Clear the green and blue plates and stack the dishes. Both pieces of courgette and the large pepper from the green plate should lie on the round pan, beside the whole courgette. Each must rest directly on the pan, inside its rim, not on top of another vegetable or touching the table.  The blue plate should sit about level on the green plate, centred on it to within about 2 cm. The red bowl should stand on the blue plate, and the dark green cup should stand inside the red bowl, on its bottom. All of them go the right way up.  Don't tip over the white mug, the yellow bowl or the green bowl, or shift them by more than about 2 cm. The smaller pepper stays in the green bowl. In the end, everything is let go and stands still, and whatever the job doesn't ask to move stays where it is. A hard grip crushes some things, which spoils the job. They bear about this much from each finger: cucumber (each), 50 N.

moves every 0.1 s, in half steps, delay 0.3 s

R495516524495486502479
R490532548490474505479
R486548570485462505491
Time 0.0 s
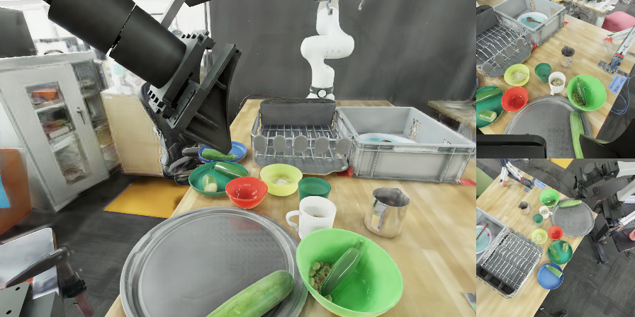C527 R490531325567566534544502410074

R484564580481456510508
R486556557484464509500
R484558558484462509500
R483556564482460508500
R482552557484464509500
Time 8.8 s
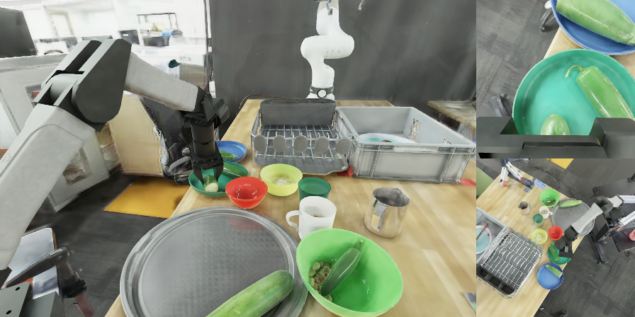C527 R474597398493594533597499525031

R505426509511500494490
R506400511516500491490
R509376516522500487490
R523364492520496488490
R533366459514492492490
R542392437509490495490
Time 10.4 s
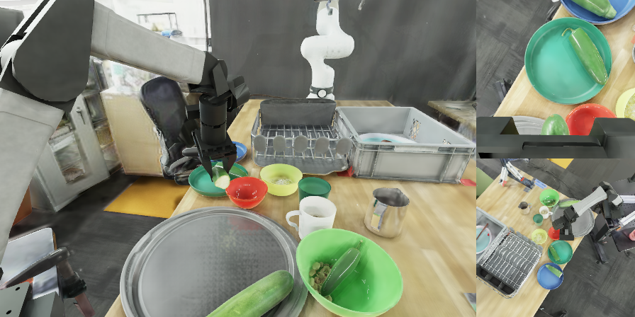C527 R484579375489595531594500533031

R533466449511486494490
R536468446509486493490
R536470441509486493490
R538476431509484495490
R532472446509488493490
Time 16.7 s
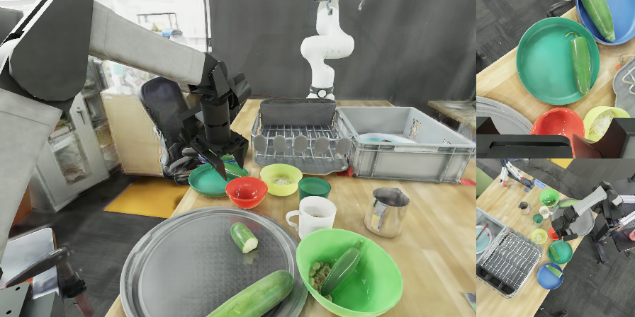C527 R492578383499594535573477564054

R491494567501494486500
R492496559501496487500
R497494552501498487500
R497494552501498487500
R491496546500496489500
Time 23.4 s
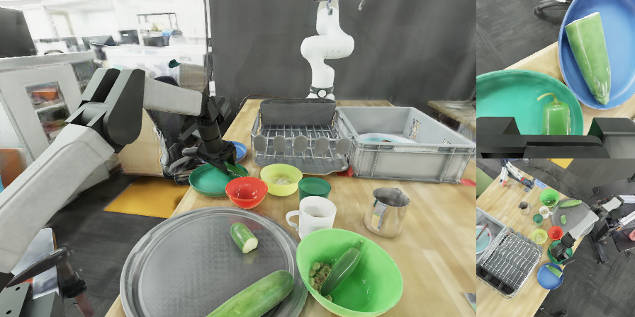C527 R489598416510592538560464571029

R502426507509498495490
R500398504511500494490
R502372507514500491490
R503354486516502491490
R502348462516506491490
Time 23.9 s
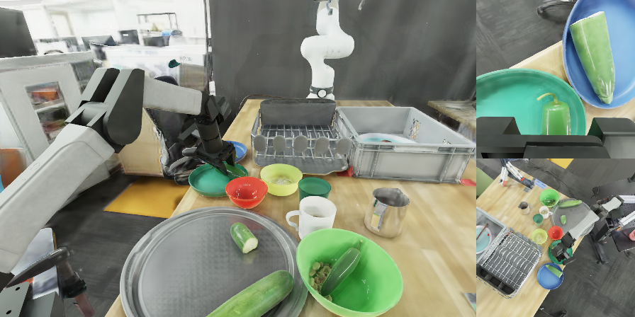C527 R488598415509593535560467572029

R500370435513510494490
R504402420510514495490
R504432413505514498490
R510460403502518501490
R514468400503518499490
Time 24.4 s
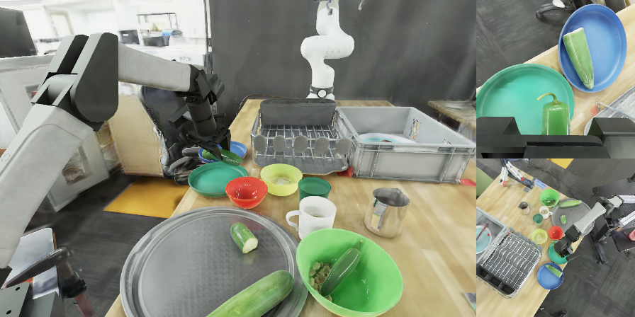C527 R486582410510592538560464571029

R513470402505518498490
R510470403505518498490
R508470402506518496490
R508474404504518495490
R507478402503516497490
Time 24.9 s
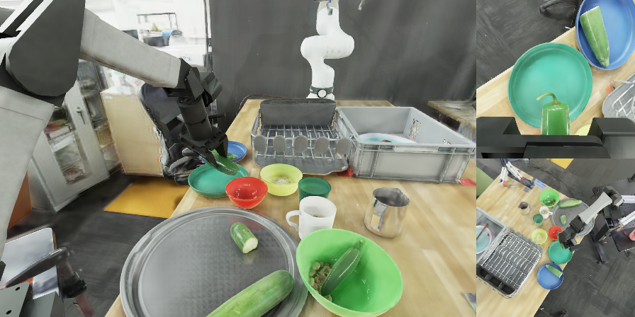C527 R484579392511593536567466566029

R507482402503516497490
R507482402503516497490
R507484402503516497490
R504484403504516495490
R503486405504516495490
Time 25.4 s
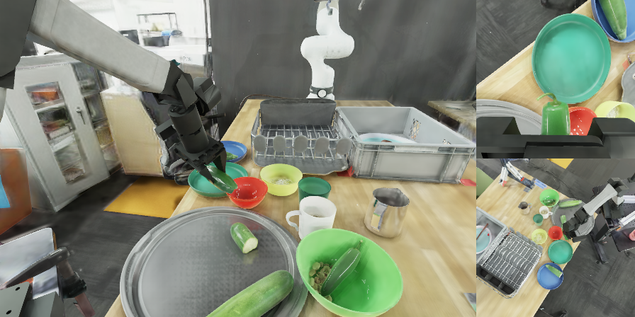C527 R484580374513593533573468560029

R501490404503514497490
R501494404503514497490
R501496406503514497490
R500512412501512496490
R500526425504508495490
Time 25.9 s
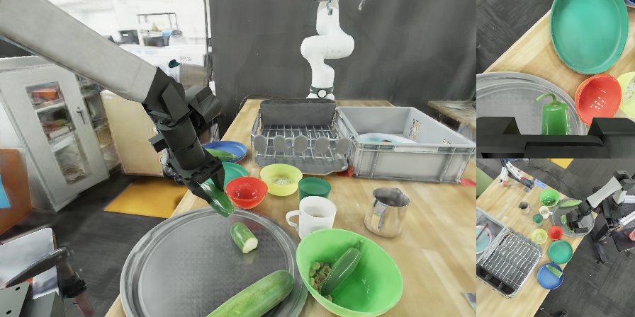C527 R483581356516594530579470553029

R498530435501506496490
R495534453
R499528474
R500526485504500495490
R495530481
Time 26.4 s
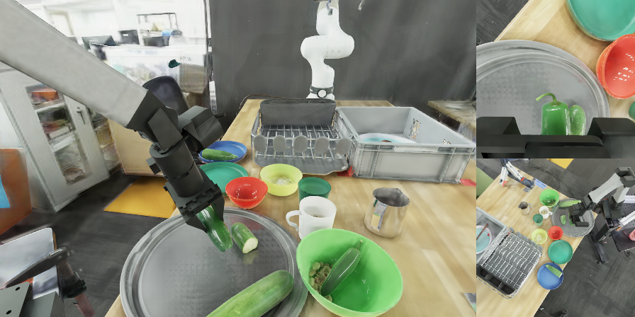C527 R483588341518595527584471546029

R492528477
R492528477
R495524481
R495526481
R493528480
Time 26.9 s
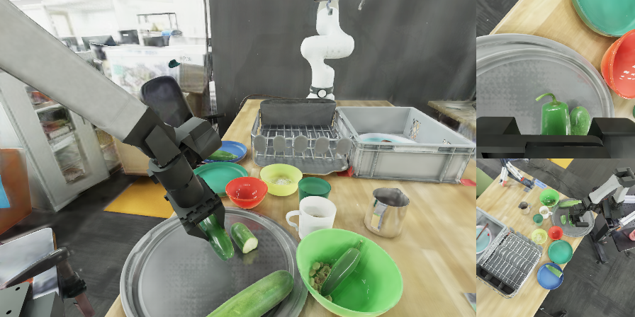C527 R484592340520593529583468545029

R493528480
R493526480
R493518480
R493512480
R494508483
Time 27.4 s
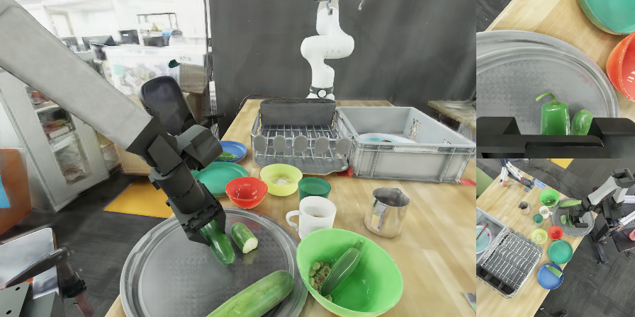C527 R484595340521593529583467545029

R496508483
R496508483
R495506485
R498502493
hold
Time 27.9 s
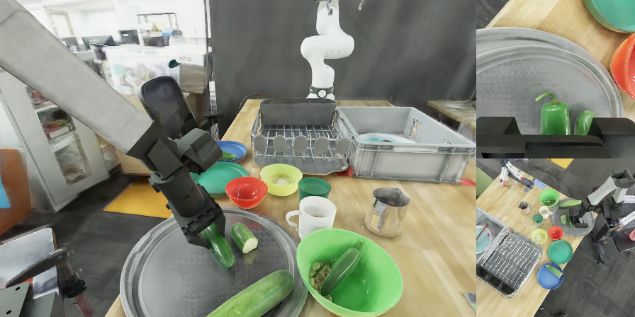C527 R484597339520594529583468545029

R500496500
R499496502
R499496502
R501494503
R501494503
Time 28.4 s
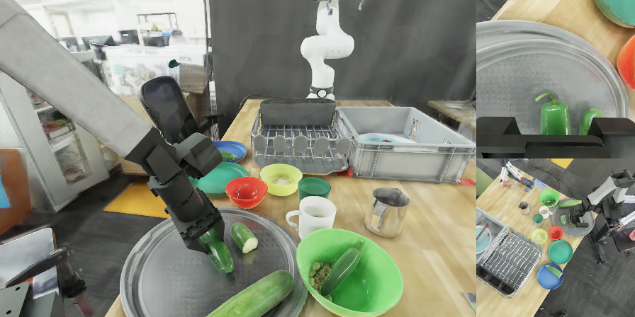C527 R483598338520594528583469546029

R501494503
R501494503
R501494503
R501496503
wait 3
R500498500500502500522
R500498500500502500522
R500500500500502500515
hold
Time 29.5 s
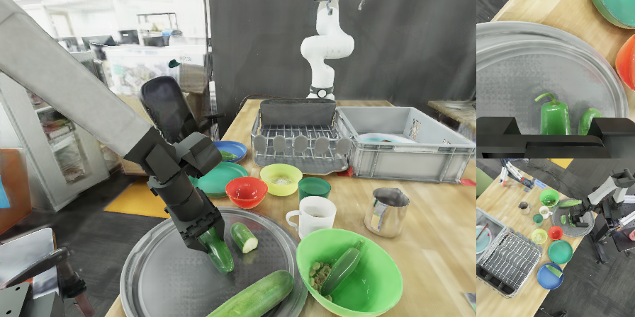C527 R483597338520594529583468545032

hold
hold
hold
R504490501503500499500
R509478506504500495500
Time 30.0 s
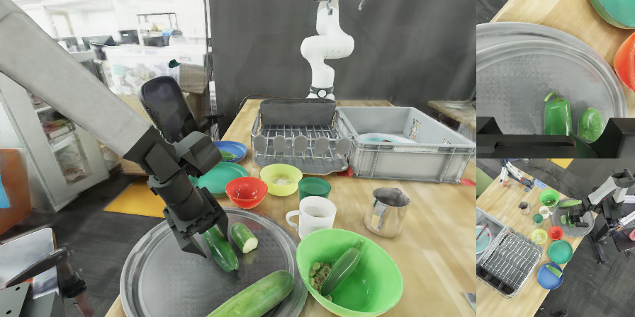C527 R483597338520593529583468545051

R507472505504500495500
R507472505504500495500
R506470502504500495500
R504466501504500495500
R504456500507500494500
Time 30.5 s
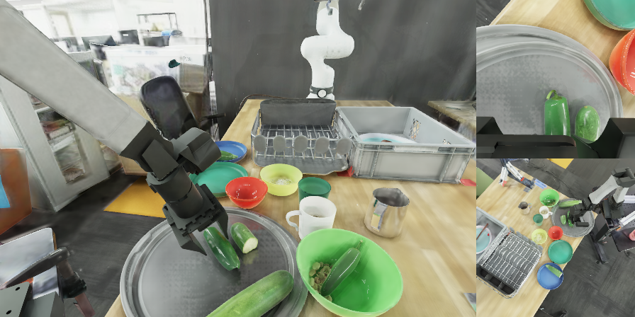C527 R483595338521593530583467544051

R504450500507500492500
R502452529506494491500
R497458557506488491500
R500468565506486491500
R501468584506484490500
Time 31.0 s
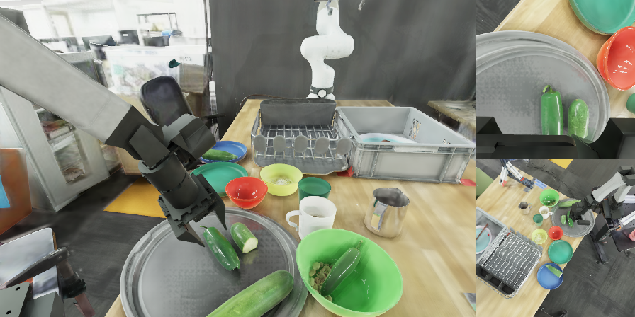C527 R483588338524591532582463543051

R502474589504484489500
R500478599503482488500
R501492569501488492500
R503496568501488492500
R504496577499486491500
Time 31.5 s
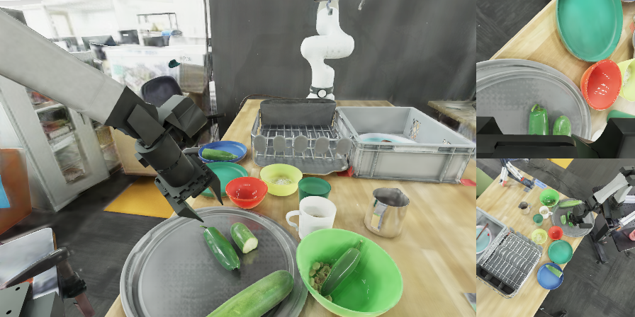C527 R481582351525589539576457550051

R500494599502482490500
R500496575502486490500
R501498574502486490500
R501500580500484489500
R498500598501480487500
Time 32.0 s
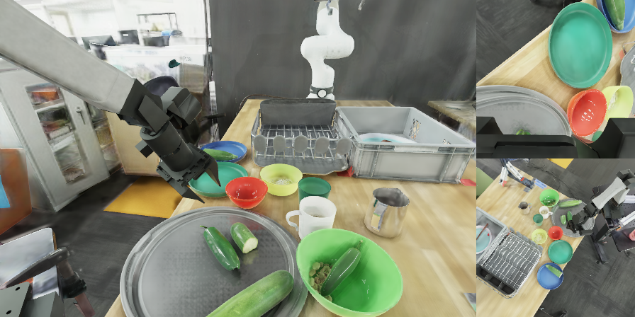C527 R480580365524587543569454556051

R498500577500484489500
R500500575500482489500
R502500582501482487500
R497500600501478486500
R494502575500482489500
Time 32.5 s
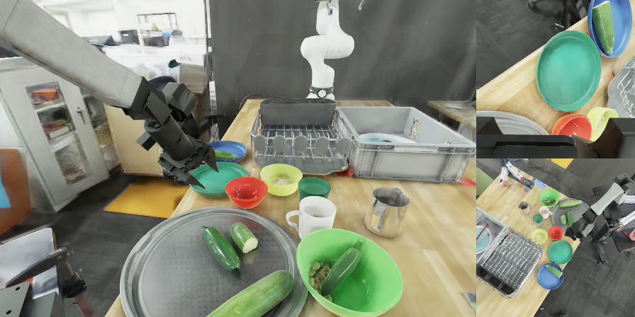C527 R478580378523585546562450561051

R494502575501480487500
R497502583501480487500
R495504601501476486500
R493506577500480489500
R490508574498480488500
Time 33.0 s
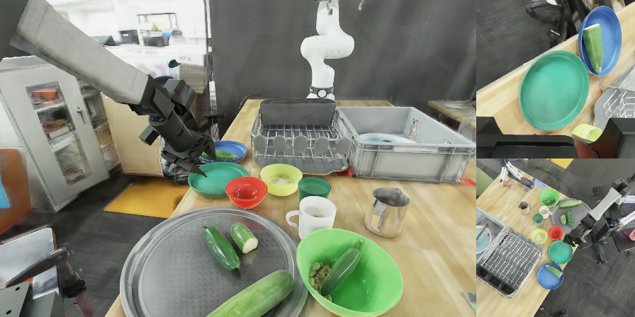C527 R478579392523583550554446565051

R492508581498480488500
R489508599499476487500
R486512574498480488500
R487514572498480488500
R490514575498480488500
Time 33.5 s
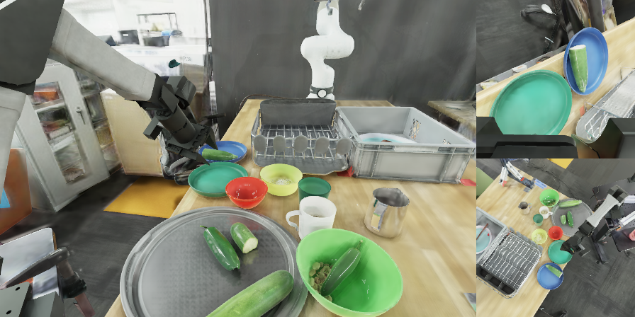C527 R477577407521581555543442569051

R490514586498480488500
R487516561497482490500
R485518554497484490500
R489520549497484492500
R491520555498484493500
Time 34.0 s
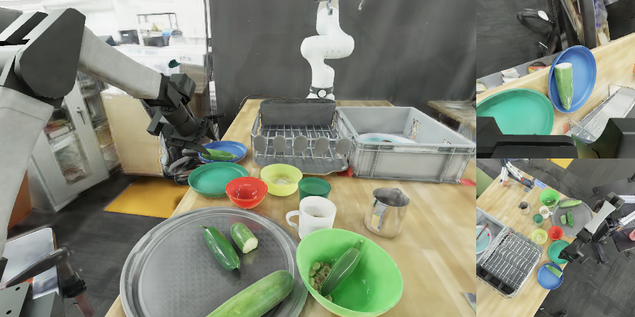C527 R476577421520579558533439572051

R487522549498486493500
R485524537496488494500
R486528531496488494500
R488530530496488494500
R490532531498488495500
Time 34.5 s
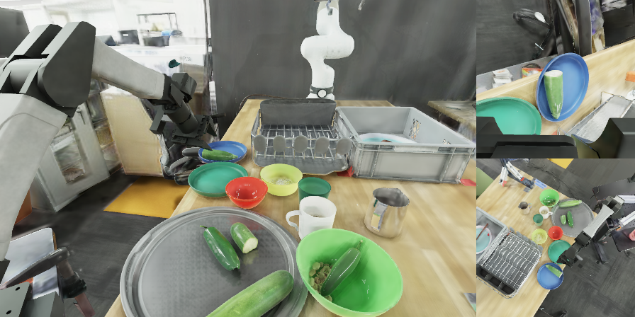C527 R476576428519578560528437573051

R489532532498488495500
R489530534498488495500
R487528533500488496500
R485526526499490497500
R485524522499492497500
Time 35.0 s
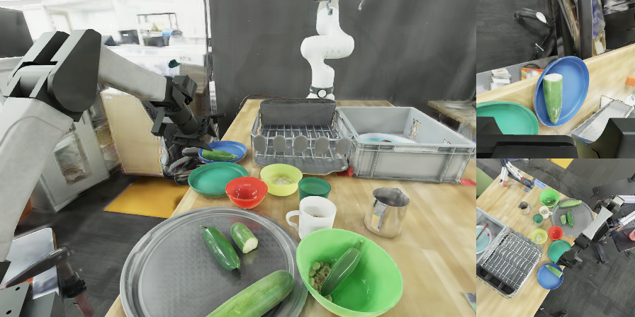C527 R476578431519578560524437574051

R485522522499492497500
R485520522499492497500
R486520520499492497500
R488520515498494499500
R493514508
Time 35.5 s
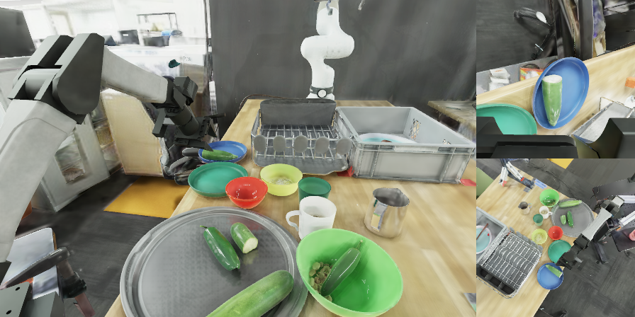C527 R476579432519578560523437574051

R500504506
R501496503
R501494503
hold
hold
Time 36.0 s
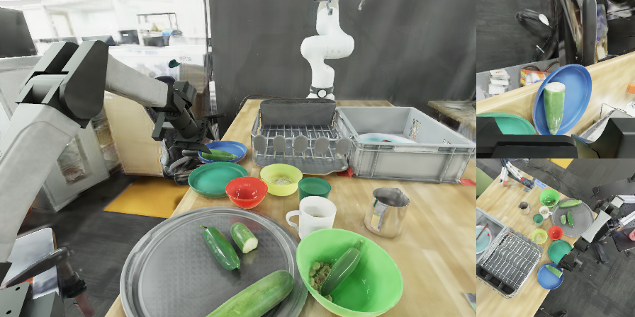C527 R474582434517578560520438576051

R505514510498498499500
R506530522
R507548526495498502500
R506564524490498503500
R501550513490498503500
R502540512495500502500
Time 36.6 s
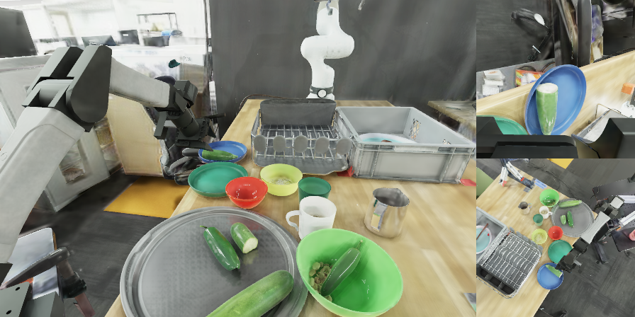C527 R475582438518577562519436574051

R503526514
R503522519497500501500
R500528511
R499530508
R498530506
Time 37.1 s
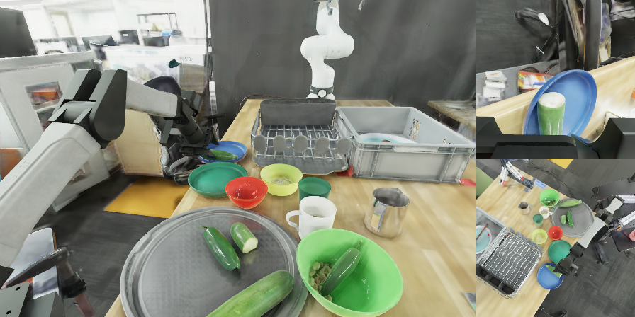C527 R476591442516579559519438576051

R497524503
R497522503
R497522503
R498522506
R496522500
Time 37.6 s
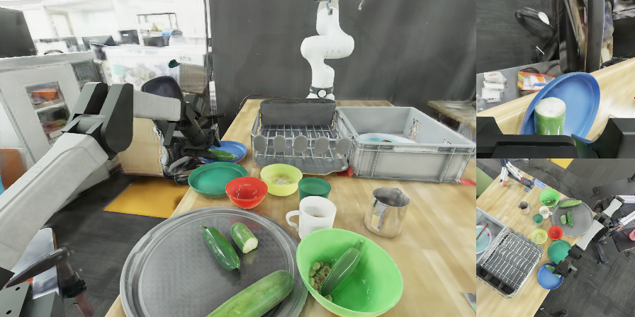C527 R477594445516579559519439577051

R494518498
R495512496
R495512496
R495512496
R495512496
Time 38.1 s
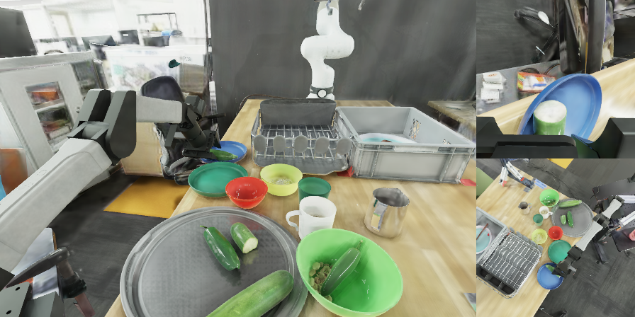C527 R477596446516579559519439577051

R495512496
R495512496
R495510496
R495512496
R495510496
R495510496
R497510497
R497510497
R497510497
R497510497
R497510497
R497510497
R497508497
R497508497
R497508497
R497508497
R497508497
R497508497
R497508497
R497508497499500502493
R499508497499500502493
R498504499500498500487
R500500500502498501487
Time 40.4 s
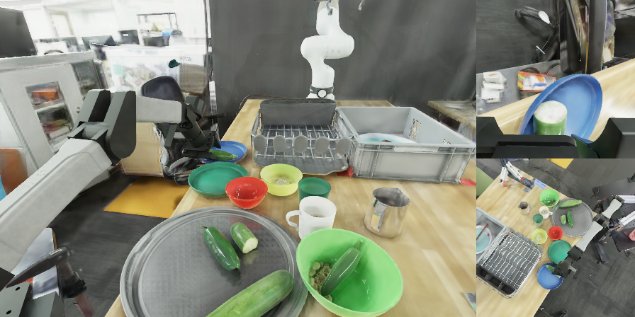C527 R477596446517580558519439577047

R500500500502498501487
R500498500499498502487
R500498500499498502493
R499496502501498503493
R500482504504498501493
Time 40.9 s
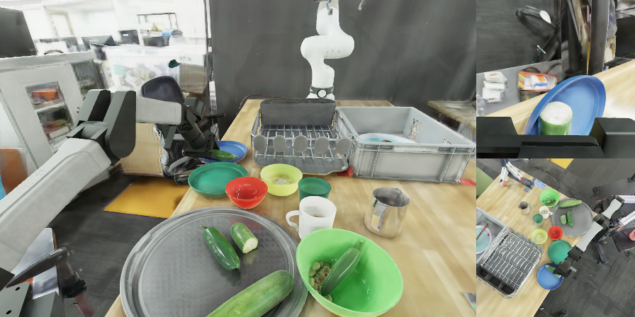C527 R477597446517580558519440577032

R502466507506498500490
R502458507506498500490
R503450508507498498490
R503432510509498499490
R504416512512500498490
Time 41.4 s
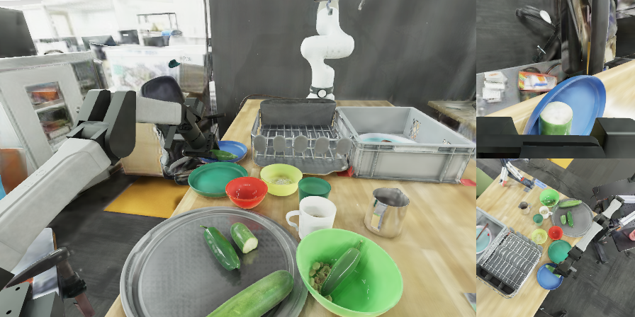C527 R477597446517580558519440577032

R505388515517500496490
R508364518522500494490
R509366521522500494490
R511368521522500494490
R516370524523502492490
R518370526523502490490
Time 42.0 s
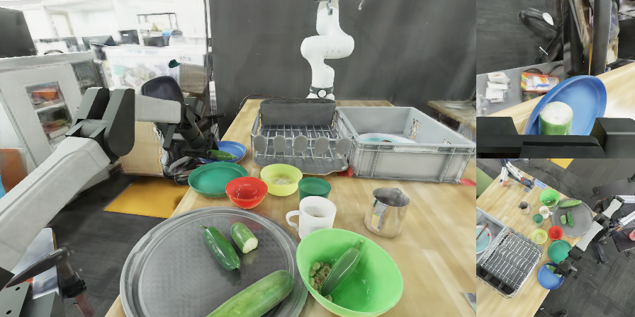C527 R476597445515581557519441579032

R518368526525502491490
R518368526525502491490
R518372526523502490490
R517386522521502491490
R517414517516502491490
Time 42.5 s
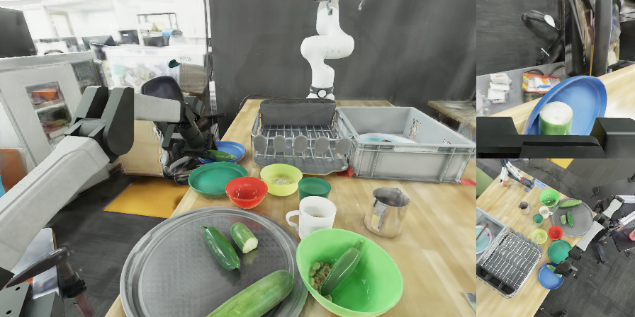C527 R475596444514581556519442579032

R513446511511502494490
R511476504506502496490
R509500499
R505508498
R506508496
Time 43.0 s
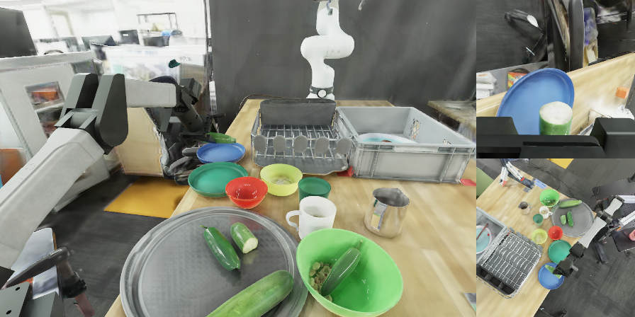C527 R476580448516575564517434573032

R506508496
R506508496
R504510495
R504508495
R504510495
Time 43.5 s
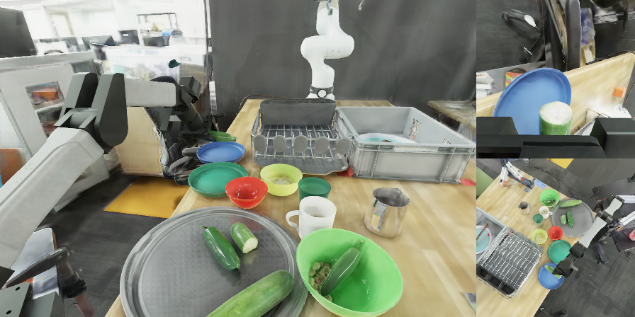C527 R477580448517574565517433572032

R501510496
R500510496
R499510497
R499510497
R499508497
R499508497
R499488480497504503490
R498468463494508504490
R495436436494514504490
R495398419499518504490
R500402414503522503490
R501424416503522503490
R503462415500524506490
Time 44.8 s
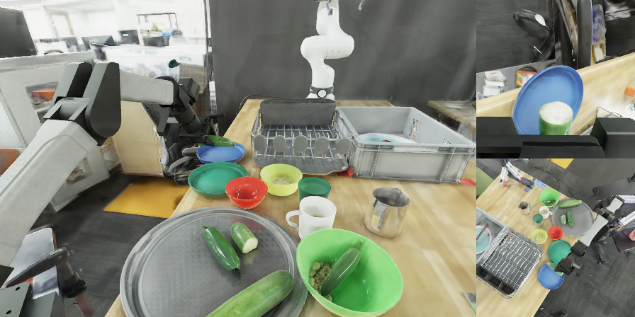C527 R475581442517579559520438576032

R505504410494524509490
R506522408493524508490
R504520409493524508490
R505504439498518506490
R505494444500516504490
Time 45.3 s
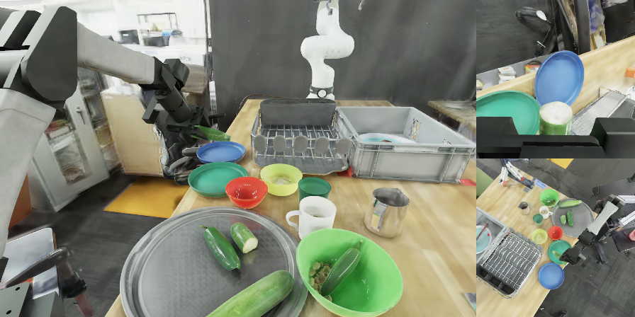C527 R473569423522580555531440574032

R505494438501518503490
R503504417498520506490
R506502442499518504490
R506506440499518504490
R503508432499518504490
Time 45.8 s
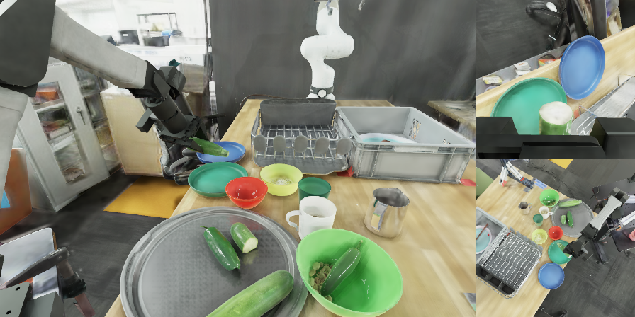C527 R472572407524584549541445573032

R499512416495520507490
R504506441497516503490
R505504444499518504490
R502510434498518506490
R501514416495522507490
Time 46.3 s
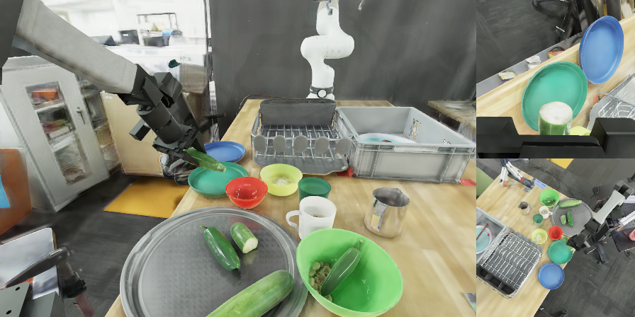C527 R472575393527586543550449571032

R504508441497516503490
R504508441497516503490
R500512434497518503490
R501518416496522505490
R504512441497518503490
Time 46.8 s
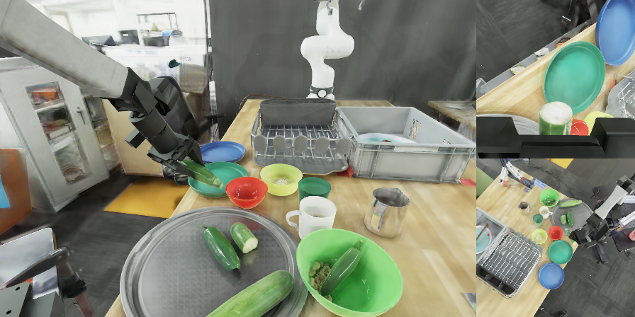C527 R471577380528588538558453567032

R504512441496516505490
R500514434496516505490
R497518415495520507490
R498514439496516505490
R499514442496516505490
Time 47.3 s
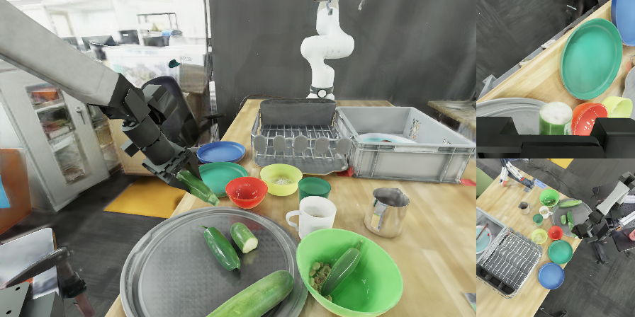C527 R471579366529590532565457563032

R498516435495516507490
R495522414493520508490
R496518438493516506490
R494520438493514506490
R495524431493516506490
